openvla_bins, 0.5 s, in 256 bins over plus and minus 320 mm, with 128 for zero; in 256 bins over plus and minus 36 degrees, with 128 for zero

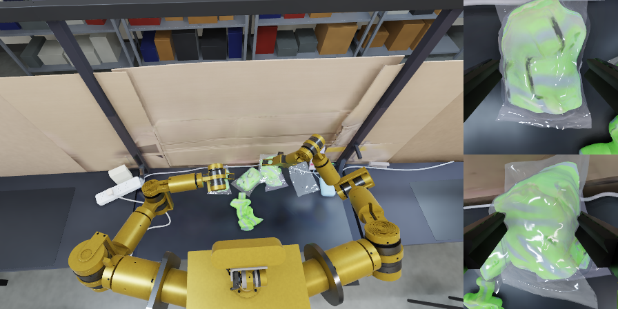R 212 59 1348, -21 16 96, 97 12 20, 72. L -68 135 1375, -1 22 98, 100 -2 1, 91. Camera 1292, -1 -51 -86

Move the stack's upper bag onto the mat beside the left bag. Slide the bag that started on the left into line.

128 128 128 128 128 128 90 128 126 118 128 128 128 254
